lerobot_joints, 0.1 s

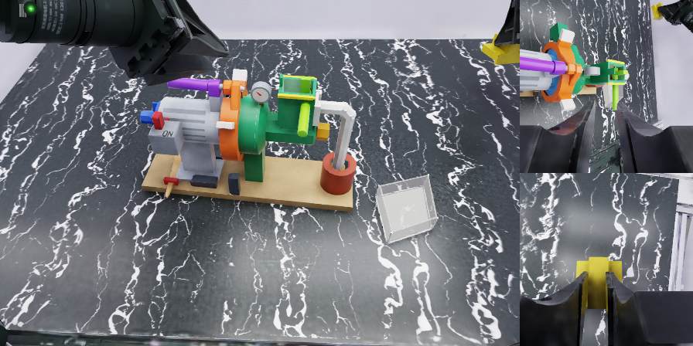R joints -15 121 93 -8 -20 -13, 568 -404 122, 82 13 -56, 17 -99 2, 20. L joints -37 63 58 -23 -3 -53, 268 76 264, 74 -50 -45, -6 -72 69, 25. Camera -104 -8 483, 67 5 -74, 6 -100 -2
{"right_j1.pos": -14.8, "right_j2.pos": 121.2, "right_j3.pos": 93.1, "right_j4.pos": -8.5, "right_j5.pos": -19.5, "right_j6.pos": -13.1, "right_grip.pos": 22, "left_j1.pos": -37.2, "left_j2.pos": 63.2, "left_j3.pos": 58.4, "left_j4.pos": -23.2, "left_j5.pos": -3.1, "left_j6.pos": -52.7, "left_grip.pos": 27}

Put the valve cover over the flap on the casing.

{"right_j1.pos": -13.3, "right_j2.pos": 114.8, "right_j3.pos": 88.5, "right_j4.pos": -12.4, "right_j5.pos": -23.8, "right_j6.pos": -17.8, "right_grip.pos": 0, "left_j1.pos": -37.2, "left_j2.pos": 63.2, "left_j3.pos": 58.4, "left_j4.pos": -23.2, "left_j5.pos": -3.1, "left_j6.pos": -52.7, "left_grip.pos": 27}
